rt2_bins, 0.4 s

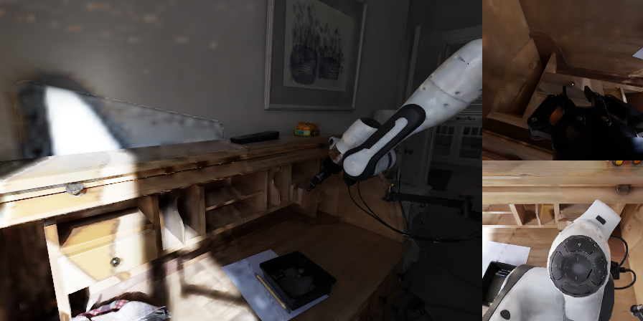R 694 -168 236, 62 -16 -77, 0 98 -21, 45. Camera 179 679 539, 75 -63 -21, -65 -76 0

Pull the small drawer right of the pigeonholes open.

0 143 122 108 128 128 128 116
